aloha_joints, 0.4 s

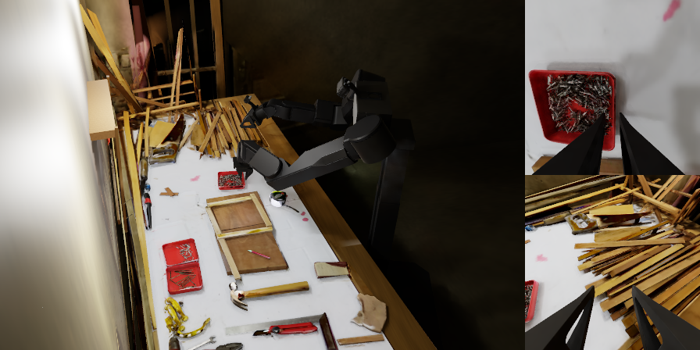R joints -17 41 10 -90 -41 -12 45, 528 -419 146, 81 -7 -58, -8 -100 0, 53. L joints 54 11 -71 44 38 -21 -70, 484 -146 27, 13 -11 -98, -96 -27 -10, 19. Camera 153 1562 1228, 12 -82 -56, -99 -14 0
[0.950, 0.193, -1.235, 0.775, 0.662, -0.362, -1.230, 0.19, -0.291, 0.718, 0.175, -1.565, -0.710, -0.212, 0.792, 0.53]

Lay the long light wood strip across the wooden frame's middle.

[0.982, 0.153, -1.180, 0.942, 0.718, -0.324, -1.390, 0.20, -0.291, 0.718, 0.175, -1.565, -0.710, -0.212, 0.792, 0.53]
